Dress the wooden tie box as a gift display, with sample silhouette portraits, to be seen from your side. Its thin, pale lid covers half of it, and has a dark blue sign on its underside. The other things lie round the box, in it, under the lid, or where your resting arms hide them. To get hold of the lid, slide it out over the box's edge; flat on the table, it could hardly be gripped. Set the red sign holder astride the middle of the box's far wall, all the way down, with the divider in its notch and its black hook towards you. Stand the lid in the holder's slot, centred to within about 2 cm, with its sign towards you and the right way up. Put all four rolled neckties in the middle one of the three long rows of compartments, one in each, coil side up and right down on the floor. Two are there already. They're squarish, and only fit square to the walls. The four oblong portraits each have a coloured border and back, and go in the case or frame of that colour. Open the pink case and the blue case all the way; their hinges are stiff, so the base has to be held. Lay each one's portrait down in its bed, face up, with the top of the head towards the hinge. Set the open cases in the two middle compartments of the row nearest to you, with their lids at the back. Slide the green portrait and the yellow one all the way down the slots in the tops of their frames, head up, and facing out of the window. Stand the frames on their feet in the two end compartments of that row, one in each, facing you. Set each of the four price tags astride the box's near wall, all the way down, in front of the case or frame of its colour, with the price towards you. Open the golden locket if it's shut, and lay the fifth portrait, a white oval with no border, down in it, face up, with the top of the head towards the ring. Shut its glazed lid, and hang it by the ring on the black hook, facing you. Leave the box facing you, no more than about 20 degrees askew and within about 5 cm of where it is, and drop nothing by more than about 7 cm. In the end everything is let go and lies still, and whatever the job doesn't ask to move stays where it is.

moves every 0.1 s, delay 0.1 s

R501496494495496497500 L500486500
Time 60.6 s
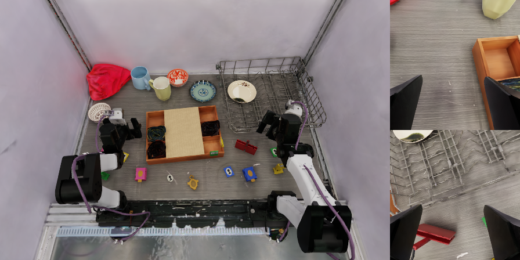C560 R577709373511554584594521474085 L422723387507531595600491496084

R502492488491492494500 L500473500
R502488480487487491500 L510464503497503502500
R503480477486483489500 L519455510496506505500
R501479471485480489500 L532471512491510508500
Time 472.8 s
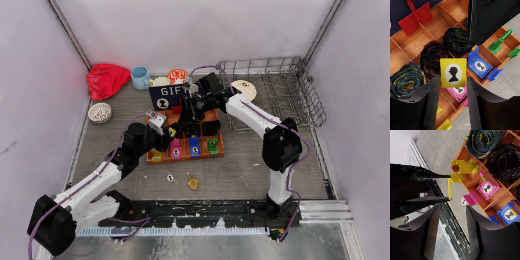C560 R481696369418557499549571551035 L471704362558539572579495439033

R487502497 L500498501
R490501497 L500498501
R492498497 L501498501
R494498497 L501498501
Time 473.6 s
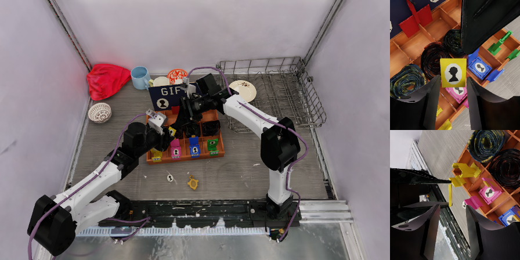C560 R478697369417556499547572551035 L471703362558539572579495439033

R496499498
R498499498
R499498499
R500498499
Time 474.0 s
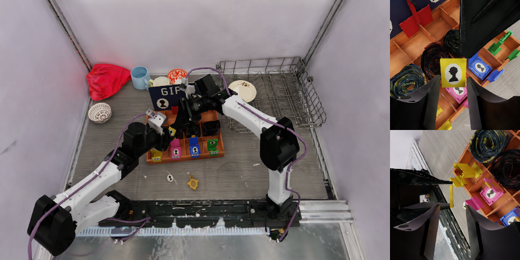C560 R477697368417555498547572551035 L471703362558539572579495439033

R500498500
hold
hold
hold
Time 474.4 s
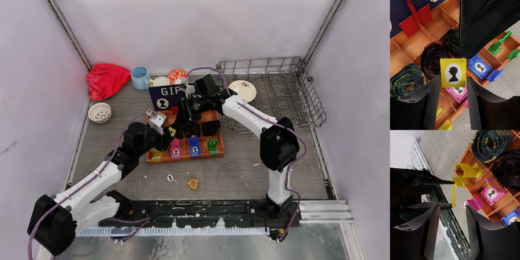C560 R477697368416555498546573551035 L471703362558539572579495439033

hold
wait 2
R496503500500500500494
R492506499499499500494
R490507500499499500495
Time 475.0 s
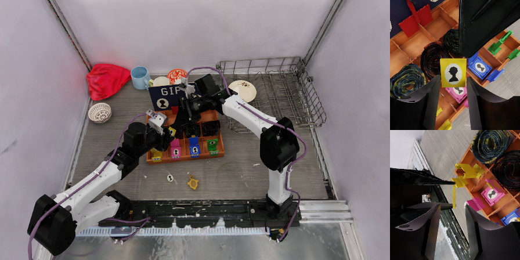C560 R477697368416555498546573551031 L471703362558539572579495439033

R489507499
R490505499
R492503500
R491503500
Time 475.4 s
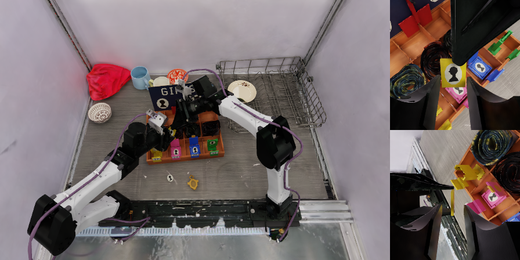C560 R475699368417555496546573551029 L471703362558539572579495439033

R491504501
R491504500
R493503501
R496502502
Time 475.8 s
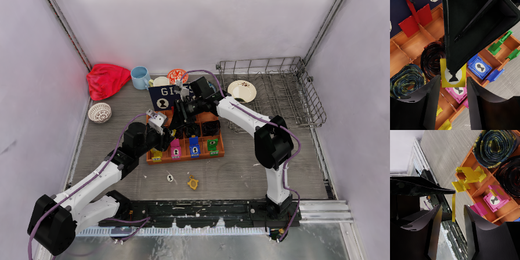C560 R472700368416554495545574551029 L471703362558539572579495439033

R498501502
R498501502
R499501502
R499501502
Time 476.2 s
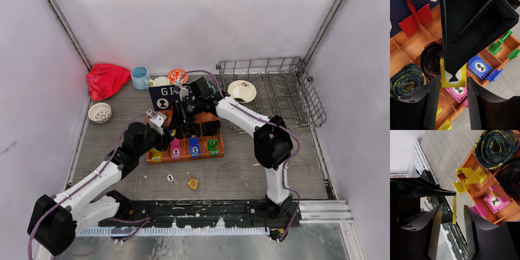C560 R472700368416554495544574551029 L471703362558539572579495439033

R499501502
R499502502
R500502501
hold
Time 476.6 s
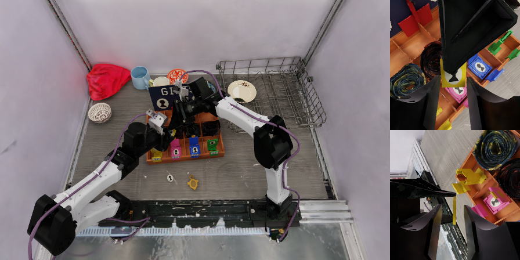C560 R471700368416554496545573551029 L471703362558539572579495439033

hold
hold
R500501500500500500471
R500501499500500500471
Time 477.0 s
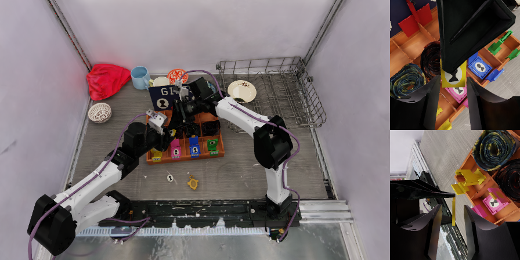C560 R471700368416554497545573551024 L471703362558539572579495439033

R500501499500500500482
R500501499
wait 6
L500500500500500500516
L500500500500500500516
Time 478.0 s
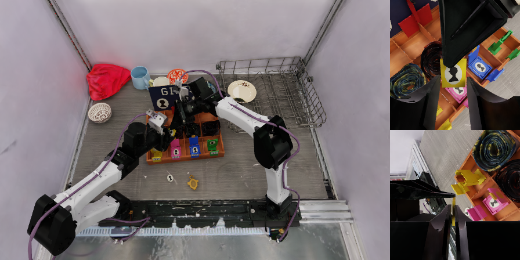C560 R471700368416554497545573551003 L471703362558539572579495439033

L500500500500500500515
R502501499
R502501499
R502500500
